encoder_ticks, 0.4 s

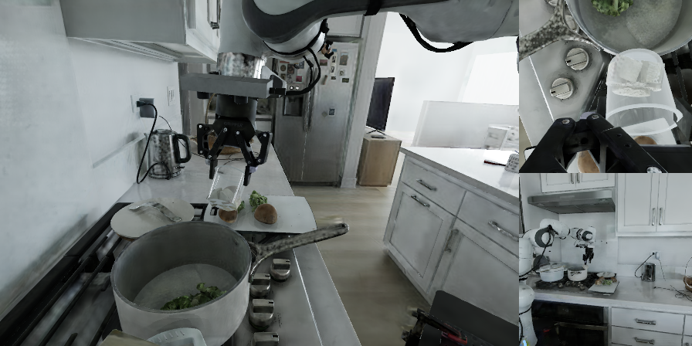R joints 20 11 3 -87 10 99 83, 562 278 225, -6 18 -98, 89 46 3, 63. Camera 225 584 408, 61 -71 -35, -75 -66 5
2274,2178,2078,1053,2158,3176,2988,63

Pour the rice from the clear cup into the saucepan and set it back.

2268,2198,2094,1041,2342,3182,2989,62
